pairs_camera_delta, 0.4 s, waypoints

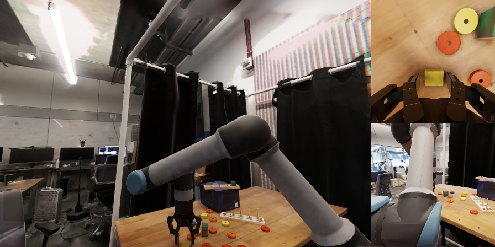R -4 454 581, 2 99 -14, 100 -3 -3, 44. Camera 392, -2 -99 14

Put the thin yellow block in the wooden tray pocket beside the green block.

position x=+1 y=+2 z=-1 rotation rx=+0.0 ry=+0.0 rz=-0.1
